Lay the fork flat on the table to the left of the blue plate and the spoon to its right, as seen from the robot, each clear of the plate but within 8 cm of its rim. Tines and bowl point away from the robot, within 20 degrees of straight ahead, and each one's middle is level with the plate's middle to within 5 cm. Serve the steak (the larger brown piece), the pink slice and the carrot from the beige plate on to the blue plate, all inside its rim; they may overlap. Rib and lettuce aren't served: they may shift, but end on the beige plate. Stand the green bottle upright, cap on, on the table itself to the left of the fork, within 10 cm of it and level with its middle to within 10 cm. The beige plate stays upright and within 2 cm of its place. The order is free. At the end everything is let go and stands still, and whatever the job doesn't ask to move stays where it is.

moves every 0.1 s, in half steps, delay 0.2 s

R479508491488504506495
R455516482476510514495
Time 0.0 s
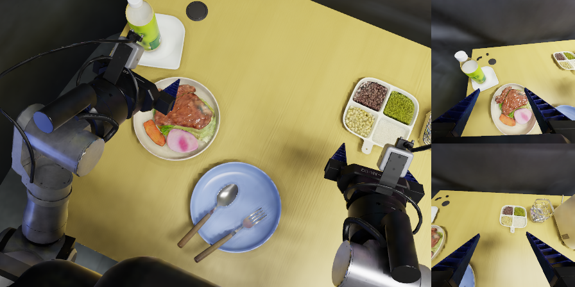C578 R578699288523559578596500472104e544694189 L474701331543559568585498448103e423695237

R426518481467512522489e523486567
R412524472459516526491e709410544
R407528468453514523486
R400550442436520525490e737306589
R392566417423528528485e657316617
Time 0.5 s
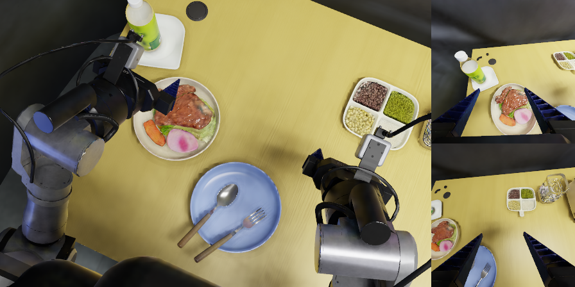C578 R565702285518576563593509463092e553690198 L474701331543559568585498448103e423695237

R396572400415536526489e582352624
R392566402417538523483e516404614
R387554424432530520488e466462589
R384544449458514517483
R381542453468510518488
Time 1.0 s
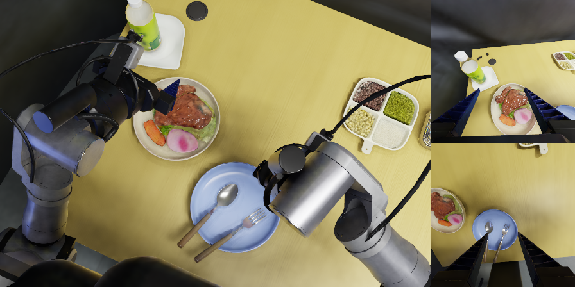C578 R533715270500599512581507442065e577663221 L474701331543559568585498448103e423695237

R383540451473508514483
R386540453477508512488e451514525
R409532462482506509489e468500523
R437526472488504506494
R466514485493502502500
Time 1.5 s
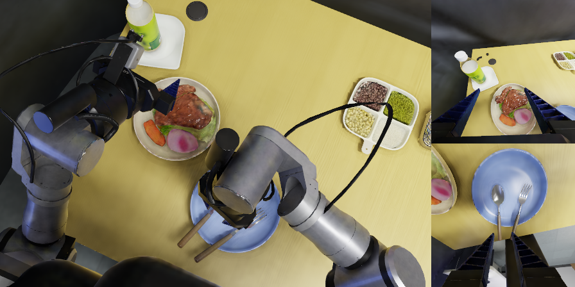C578 R503725258486598486574501433039e563668231 L474701331543559568585498448103e423695237

R489504494e498496506
Re506492505
hold
hold
hold
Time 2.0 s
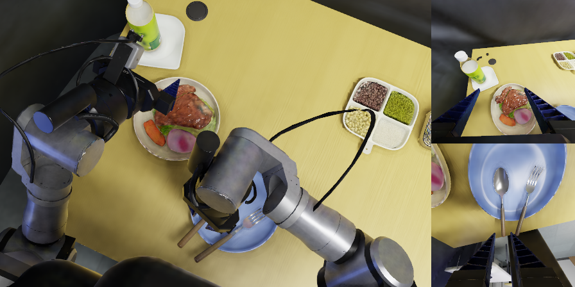C578 R497727256484597483574500432035e560668233 L474701331543559568585498448103e423695237

R489524486500498500500
R476546473
R471554469499496502500
R476554475e499500502
R485546483e504490508
R499536492
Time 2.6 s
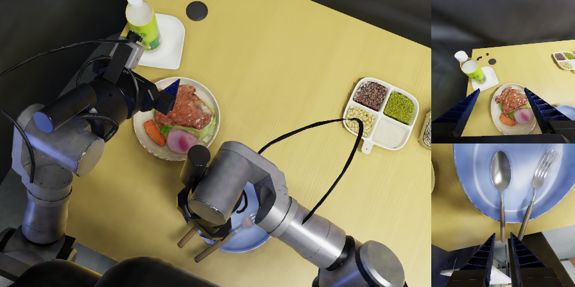C578 R492736251484597482574500433035e558672231 L474701331543559568585498448103e423695237

R500518497500498500465
R497506497500498500465
R496500499500498500480
R496500499500498500487
R498500499500500500487
